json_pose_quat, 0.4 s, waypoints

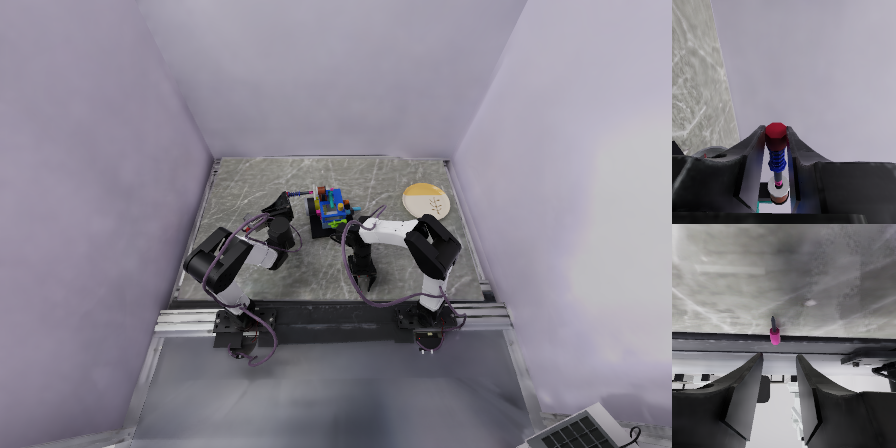R 99 -93 38, -36 -3 -93, 6 -100 0, 35. L 388 186 185, 95 32 1, -1 -1 100, 21. Camera -196 22 937, 53 -3 -85, -2 -100 2
{"right": {"position": [0.099, -0.093, 0.038], "rotation": [0.008, 0.983, 0.031, -0.182], "gripper": 0.035}, "left": {"position": [0.388, 0.186, 0.185], "rotation": [0.415, 0.412, 0.570, 0.577], "gripper": 0.021}}

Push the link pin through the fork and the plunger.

{"right": {"position": [0.091, -0.088, 0.013], "rotation": [0.004, 0.984, 0.023, -0.175]}, "left": {"gripper": 0.000}}
